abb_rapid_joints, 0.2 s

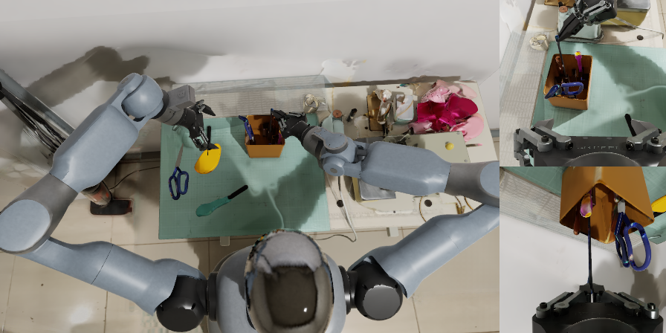R joints -122 -36 83 126 -71 7 -28, 524 -37 244, 70 50 -51, -58 81 -1, 4. L joints 102 37 -77 -99 -65 30 62, 450 138 284, 4 -50 -87, -100 -7 0, 103. Camera 37 49 1267, 29 0 -96, -5 -100 -1
T_ROB_R: MoveAbsJ [-121.9,-36.2,83.1,125.7,-70.6,6.7,-27.7], vmax, fine, tool0;
T_ROB_R: g_MoveTo 3.8;
T_ROB_L: MoveAbsJ [102.0,37.1,-77.1,-99.2,-65.1,29.6,62.2], vmax, fine, tool0;
T_ROB_L: g_MoveTo 103.2;

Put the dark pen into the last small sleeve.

T_ROB_R: MoveAbsJ [-122.9,-36.4,82.5,125.5,-71.8,5.6,-27.7], vmax, fine, tool0;
T_ROB_R: g_MoveTo 0.0;
